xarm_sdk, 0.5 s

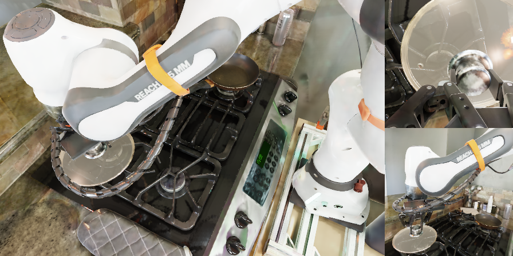R 569 281 169, 14 -6 -99, 34 94 -1, 44. Camera 189 482 685, 28 -55 -79, -89 -45 0
arm.set_servo_cartesian([569.0, 281.1, 169.3, -179.5, 8.4, 160.3])
arm.set_gripper_position(420)

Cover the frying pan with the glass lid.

arm.set_servo_cartesian([530.1, 186.6, 182.3, -180.0, 10.1, 141.8])
arm.set_gripper_position(39)
